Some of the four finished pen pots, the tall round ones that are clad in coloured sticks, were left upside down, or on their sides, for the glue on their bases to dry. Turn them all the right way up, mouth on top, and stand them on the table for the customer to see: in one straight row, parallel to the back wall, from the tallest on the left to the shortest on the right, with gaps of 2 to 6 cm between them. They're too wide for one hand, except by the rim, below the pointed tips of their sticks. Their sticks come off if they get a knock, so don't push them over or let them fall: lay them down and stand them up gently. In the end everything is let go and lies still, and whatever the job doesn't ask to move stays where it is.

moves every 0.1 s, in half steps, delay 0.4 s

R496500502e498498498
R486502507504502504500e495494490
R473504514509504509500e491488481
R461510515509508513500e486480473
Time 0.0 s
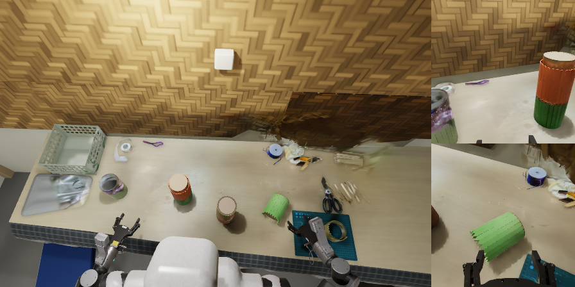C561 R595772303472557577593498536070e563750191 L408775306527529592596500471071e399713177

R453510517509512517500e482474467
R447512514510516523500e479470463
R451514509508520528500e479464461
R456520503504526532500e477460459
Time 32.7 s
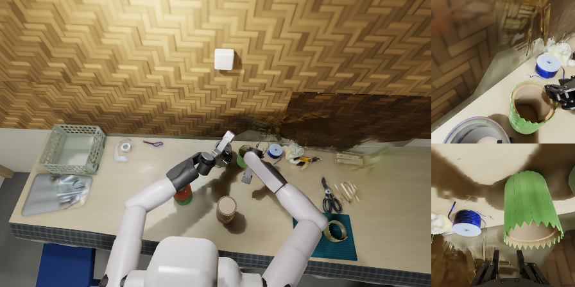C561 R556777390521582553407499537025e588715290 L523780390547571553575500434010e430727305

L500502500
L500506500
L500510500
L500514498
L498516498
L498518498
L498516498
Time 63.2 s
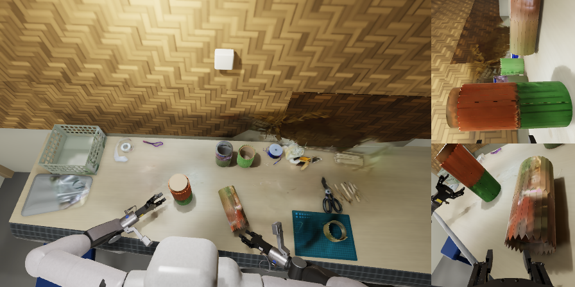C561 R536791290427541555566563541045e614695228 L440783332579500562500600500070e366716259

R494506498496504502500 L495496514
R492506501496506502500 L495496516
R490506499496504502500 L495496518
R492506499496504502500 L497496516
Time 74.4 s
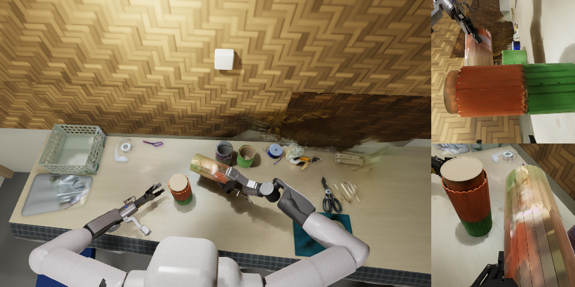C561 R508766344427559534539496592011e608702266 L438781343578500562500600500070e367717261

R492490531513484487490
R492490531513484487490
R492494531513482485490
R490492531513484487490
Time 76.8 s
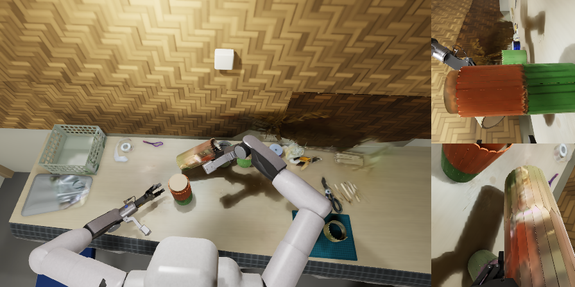C561 R498762374450583524452450572011e581692297 L438781343578500562500600500070e367717261

R494500522511486489490
R494500522513486489490
R494502528517480483490
R491500519511486489490
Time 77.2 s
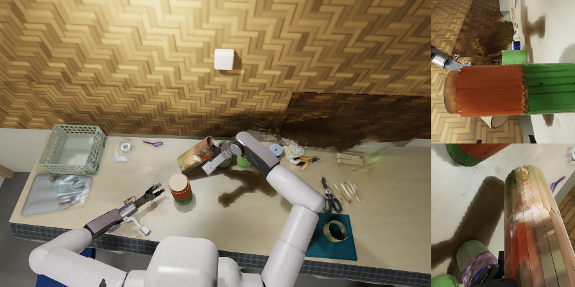C561 R497763379457587526435451557011e575690300 L438781343578500562500600500070e367717261

R491500521511486489490e479506509
R496504528515480483490e473504512
R486508527517476483490
R488508527519474481490
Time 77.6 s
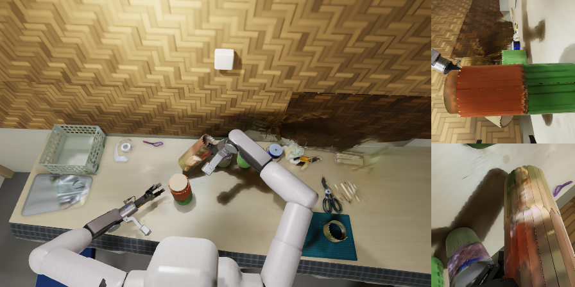C561 R495763382462588529424453545011e569689303 L438781343578500562500600500070e367717261

R492506525519476481490
R490504527519476481490
R492508525517476481490
R492508525517476481490
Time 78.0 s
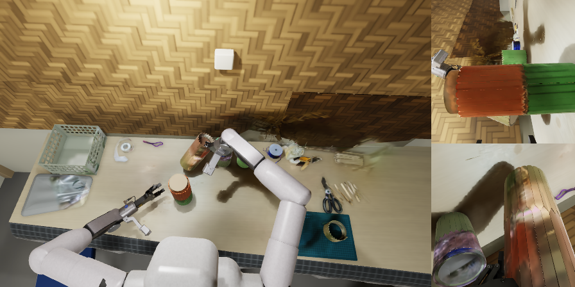C561 R494764387468589533413459527011e565689305 L438781343578500562500600500070e367717261

R495504514511486489490
R495504512509486489490
R497504518513482485490
R495504514511486489490
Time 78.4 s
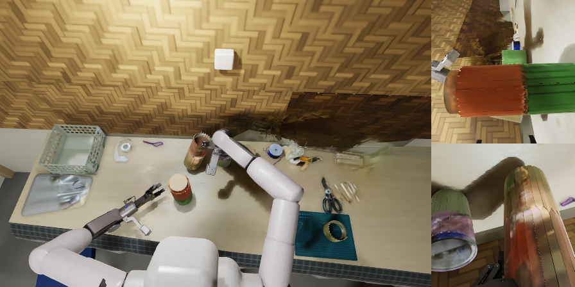C561 R493766392475588539405470505011e559688306 L438781343578500562500600500070e367717261

R495504512511486489490
R497506512513484487490
R495506510511484487490
R495506510509486489490
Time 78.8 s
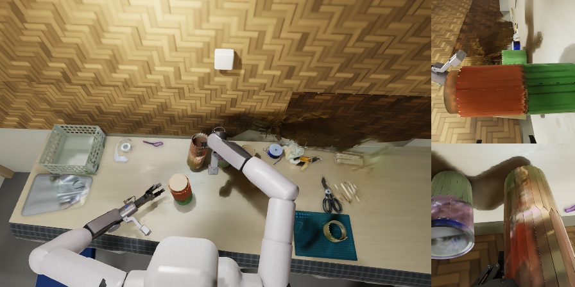C561 R491767395478587544402481490011e555687307 L438781343578500562500600500070e367717261

R497506510511486489490
R499504510511486489490
R499504508507488491490
R497504508504494496490e498512502
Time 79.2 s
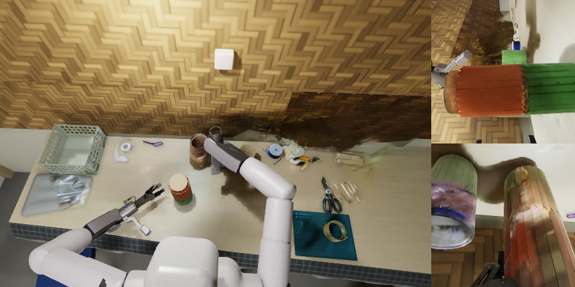C561 R491769397481585549403491477011e553687307 L438781343578500562500600500070e367717261

R499504508e498516502
R498508506
R500508506
R496508506
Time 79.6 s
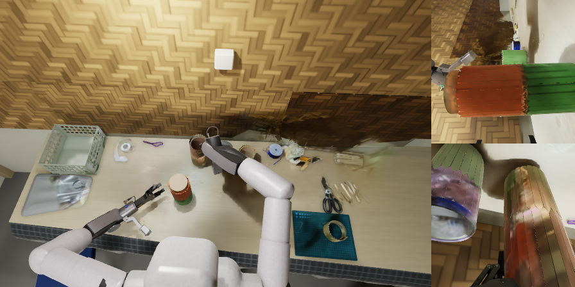C561 R490769398483583553405500469011e552687307 L438781343578500562500600500070e367717261

R496508506
R499508508500500500490
R501508508
R500508506502498500490
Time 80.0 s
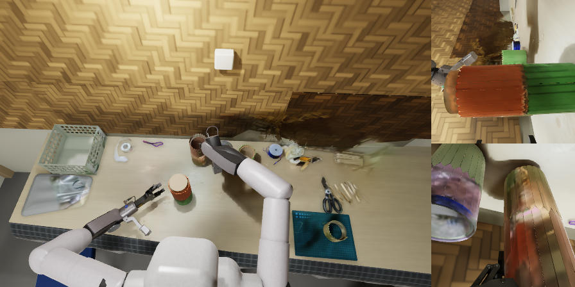C561 R490770399482583553405499469011e551689308 L438781343578500562500600500070e367717261

R500510506
R500508504
R500504504
hold
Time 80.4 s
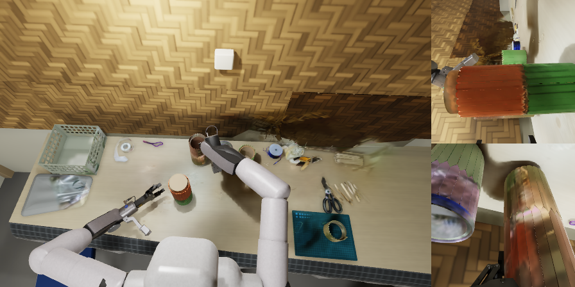C561 R489771401482583553405500468011e549690308 L438781343578500562500600500070e367717261

hold
hold
hold
hold
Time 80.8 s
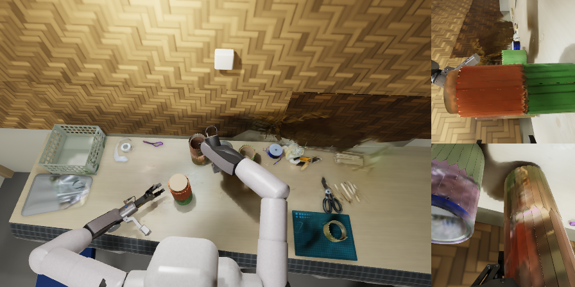C561 R489772401482583553405500468011e549691308 L438781343578500562500600500070e367717261

hold
R500504500
R500506500
R500508500
R500508500
R500508500
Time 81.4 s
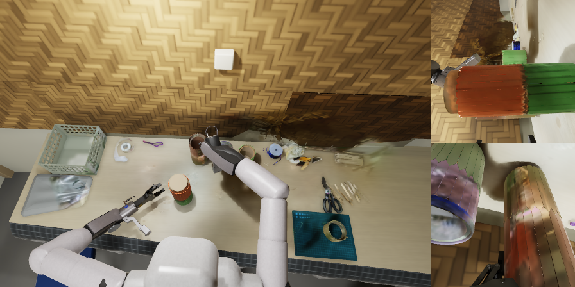C561 R489772401482583553405500468011e549691308 L438781343578500562500600500070e367717261

R500508500
R500508500
R500508500
R500508500
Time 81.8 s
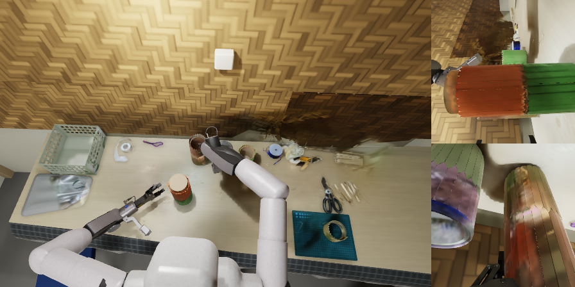C561 R489774401482583553405500468011e549692308 L438781343578500562500600500070e367717261

R500508500
R500508500e502518500
R500508500e502518500
R502512500
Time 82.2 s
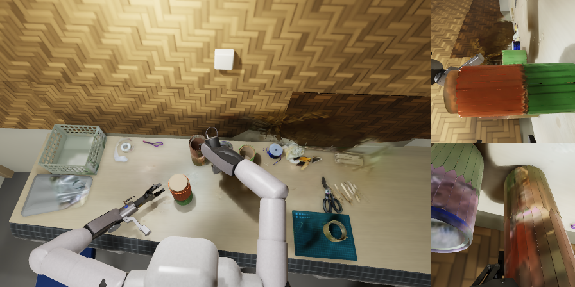C561 R489775401482583553405500468011e549692308 L438781343578500562500600500070e367717261

R500500500
R500500500
hold
hold
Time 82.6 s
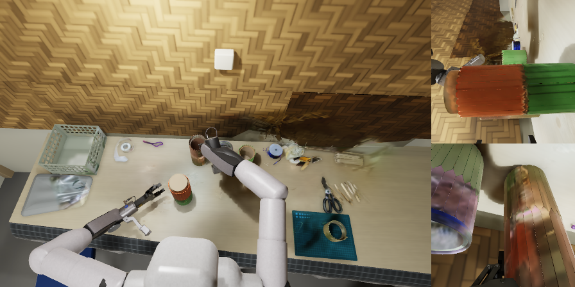C561 R489776402482582554405500468011e549694308 L438781343578500562500600500070e367717261

hold
R500500500500500500515
R500500500500500500515
R500500500500500500512
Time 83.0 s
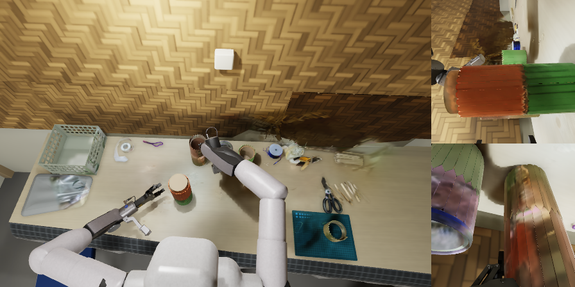C561 R489776402482583553405500468011e549694308 L438781343578500562500600500070e367717261

hold
hold
hold
hold
R502466494
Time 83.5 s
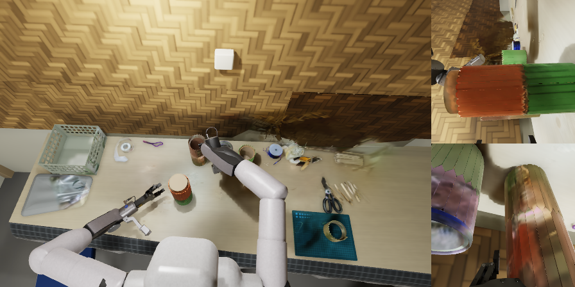C561 R489776402482583553405500468024e549694308 L438781343578500562500600500070e367717261

R503432488
R505410492
R505410492
R504446496
R502478500
hold
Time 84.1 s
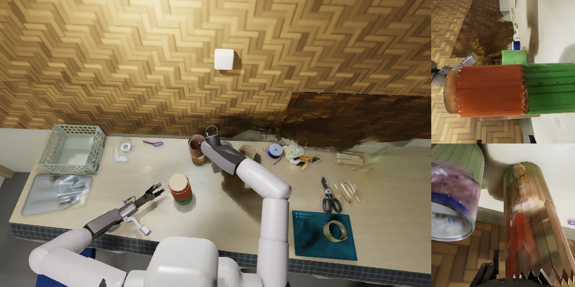C561 R490766400482583553405500468024e551689308 L438781343578500562500600500070e367717261

hold
hold
hold
hold
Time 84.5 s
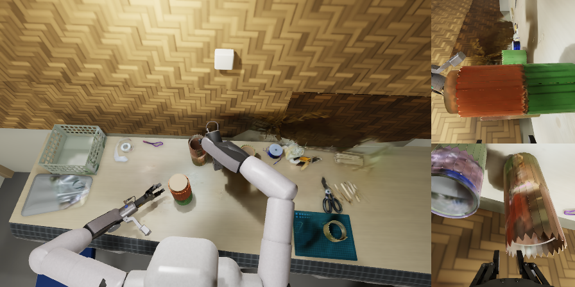C561 R490759399482583553405500468024e554685307 L438781343578500562500600500070e367717261

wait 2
R497494490501502510484
R497488480501506518484
R498486476499506520490 L500500498
R497488480499504516500 L500500498500498500500
R497490478499504516500
R494490474499506520500
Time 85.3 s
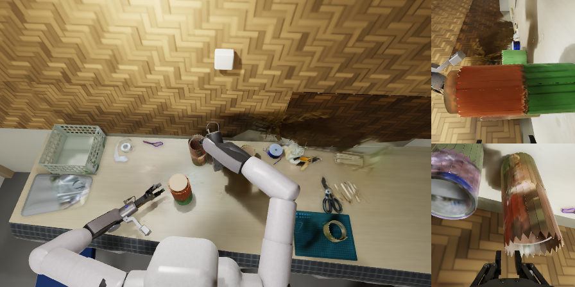C561 R490759398479582554405496469014e557685306 L438781343578500562500600500070e367717261

R496490472499506522500 L500500500498498500500
R497496478499504516500
R496502476499504516500 L500498498500496500500
R494502472499506520500
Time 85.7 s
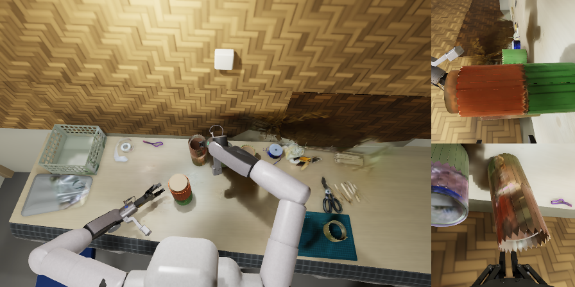C561 R489756393470578554405483473007e565685304 L438781343578500563500600501070e367717261

R496504468497506520500
R496502474499504516500
R494504474499504518500 L500500502500496500500
R494506472499504520500
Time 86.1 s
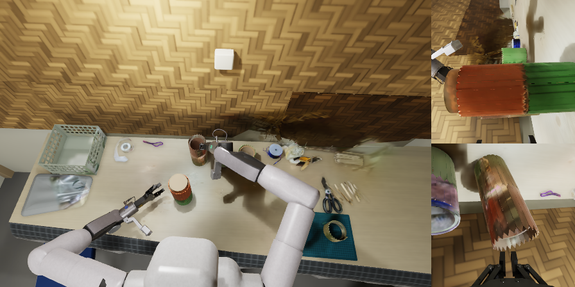C561 R488755388462573556408469478007e573687301 L438781342577500564500600500070e367717260

R496508468497504520500
R496508472497504516500
R496508474499504516500
R496510472499506518500e529534482 L500500502500496500500
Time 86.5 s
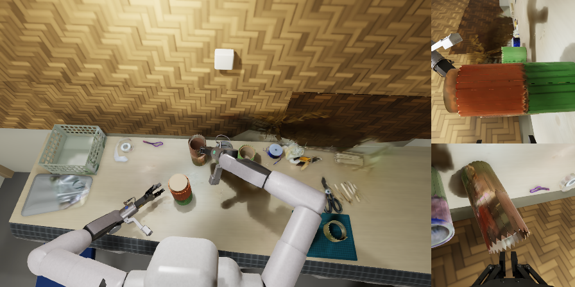C561 R487755383455569558411459480007e579689298 L438781343576500565500600500070e367717260

R498514470497506520500e529536480
R496514470497504518500
R498514472499504518500
R496514472499504518500 L500500500500498500500
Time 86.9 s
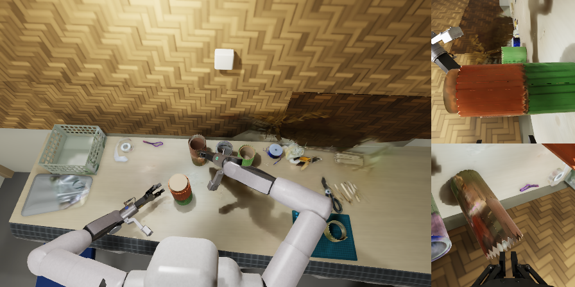C561 R487755378449563559416448484007e584693295 L438781343576500565500600500070e367717260

R498518470497506518500
R496516472499506518500 L500502500500496500500
R496518472499504518500
R498520470497504518500
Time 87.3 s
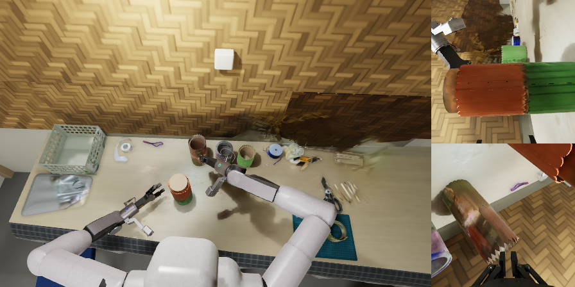C561 R486758372443555561425435487007e590699291 L438781343575500566500600500070e367717260

R498520472497506516500 L500500502
R498520472499506516500 L502500502500498500500
R497516480499502510500
R499520480497502510500
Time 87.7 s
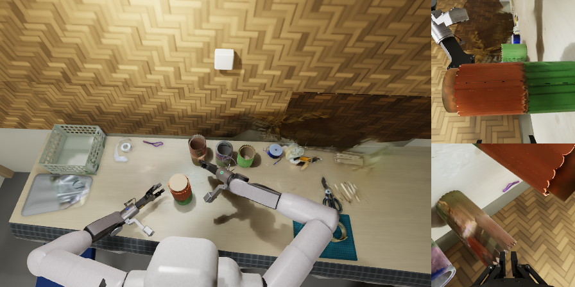C561 R485759367438548563433427490007e593703288 L438781343574500567500600500070e367717260

R499516478499504516500 L500500500500498500500
R498524472499504518500
R498526470497504516500 L500500500500498500500
R499520480497504510500
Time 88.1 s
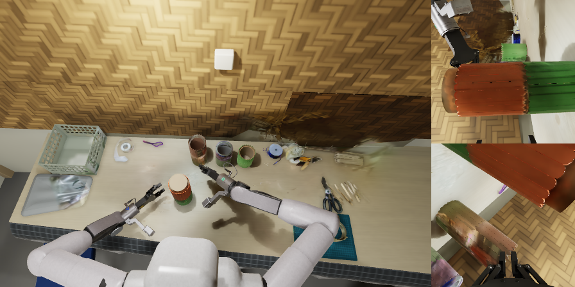C561 R485762363436542564440421492007e595708285 L438781343574500568500600500070e367717260

R499518482499504510500
R499520478499504516500 L500500500500496500500
R498526472497504518500e503538480
R498528472497506516500
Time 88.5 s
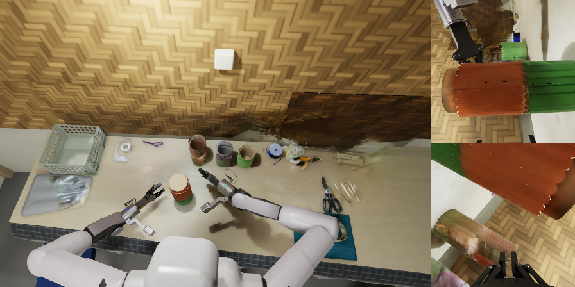C561 R484765359434535566449414494007e596712282 L438781343573500568500600500070e366717259

R499518482499504510500
R497518482499502512500
R497518482499504516500 L500502502
R499528478497506516500 L500502500500496500500
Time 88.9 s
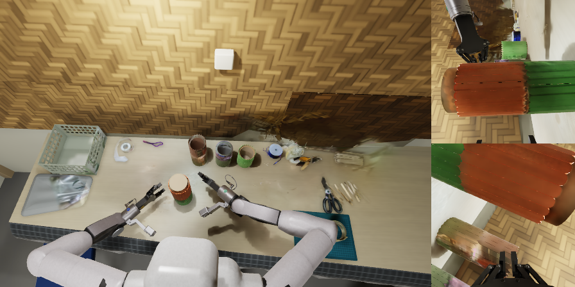C561 R484768355432527568459409496007e596717280 L438781343572500569500600500070e366717259

R497524478497506516500
R499520484499504510500
R499518488499502510500
R499516488499504512500
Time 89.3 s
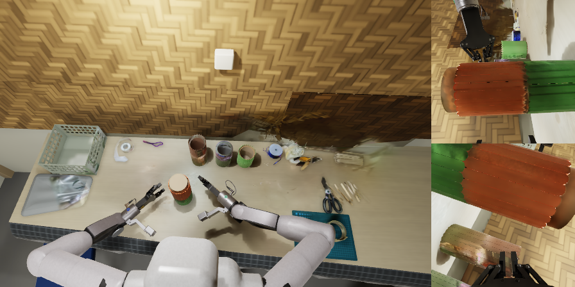C561 R483771351432519571470405497007e596723277 L438781343571500570500600500070e366717259

R497518486499504512500
R497516486499502510500
R499516490499504510500 L500500502500498500500
R499514490501504510500
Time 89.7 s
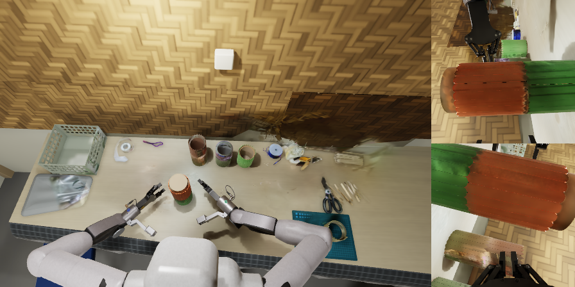C561 R483774348432514572478402498007e595727275 L438781343571500570500600500070e366717259

R497514490499502508500
R499514492498502506500
R500510494500502506500 L500500500500498500500
R500510494500502506500
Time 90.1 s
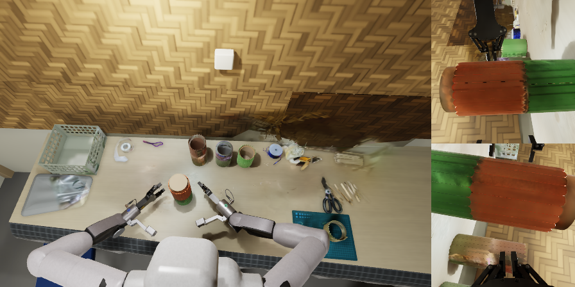C561 R483776346433509573485401499007e594730274 L438781343571500571500600500070e366717259

R500508496498502506500
R498510494498502506500
R498508494500502506500
R500510494500502506500
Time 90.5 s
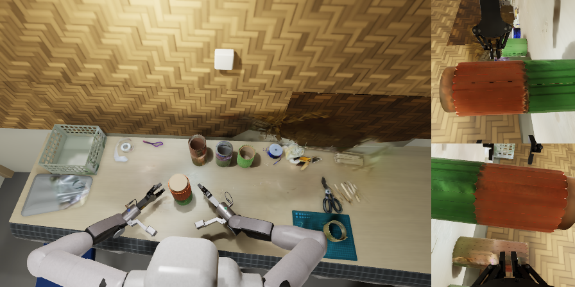C561 R483778345433506574490401499007e593733273 L438781343570500571500600500070e366717259

R500508496500502506500
R500510494498502506500
R498508494498502506500 L500498500500498500500
R498508494500502506500
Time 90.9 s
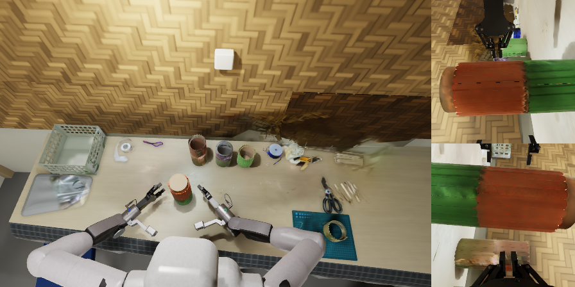C561 R483779344434504575494400499007e592735272 L438781343570500571500600500070e366717259

R498508494500502506500
R500510496
R500506498
hold
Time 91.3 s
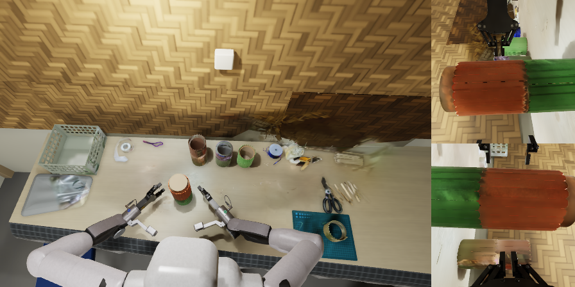C561 R483780343435501576498400500007e591737271 L438781343569500572500600500070e366717259

hold
hold
R490500499 L510500499
R480500499 L518500499
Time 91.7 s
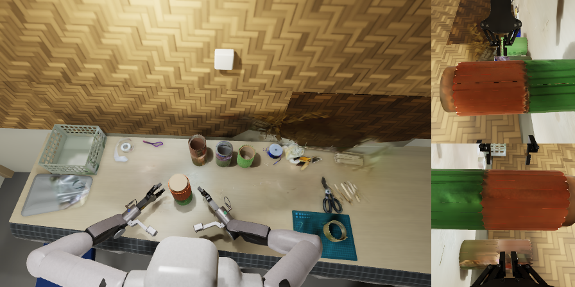C561 R483782342435500576500400500007e590739271 L438781343569500572500600500070e366717259

R476500500 L524500498
R480502499 L524500498
R482502501 L522500499
R484502501 L520500499
R486500501 L518500499
R486500499 L516500499
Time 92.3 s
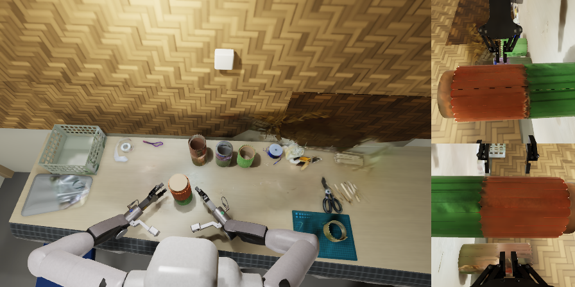C561 R479781342435500576500400500007e588740272 L441781343569501572499600500070e367717259

R488500501 L514500499
R490502501 L514500499
R492502501 L512498499
R490500501 L512498499
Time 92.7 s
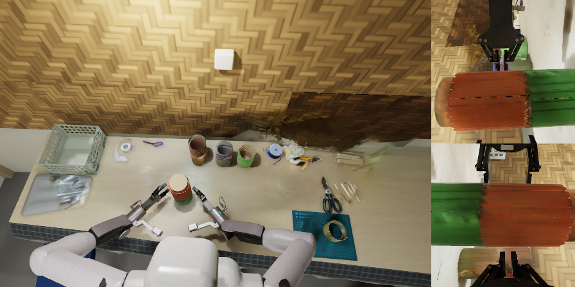C561 R476782342435500576500400500007e586741273 L444781343569501572499600500070e367718260

R492500501 L510500499
R492500501 L512500499
R492502501 L512500499
R492500501 L512500499
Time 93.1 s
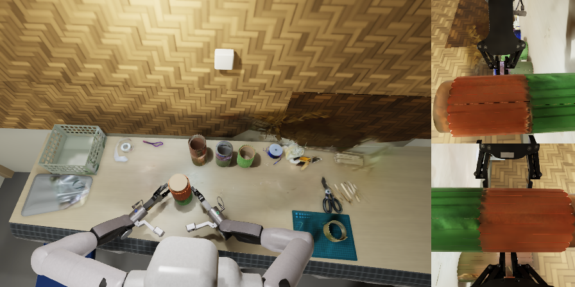C561 R474782342435500576500400500007e584742273 L446781343569501572499600500070e367719260

R492502499 L510500499
R490502499 L512498499
R488500497 L514498499
R486500497 L518500497
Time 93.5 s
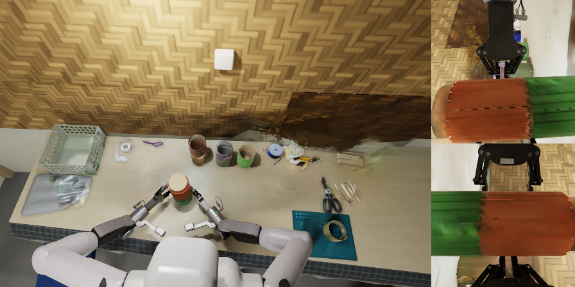C561 R472782342436500576500400500007e583743274 L448781343569500572499600500070e368719260

R484498495 L520500495
R485498493 L520500493
R485498491 L519500491
R485498491 L519500491
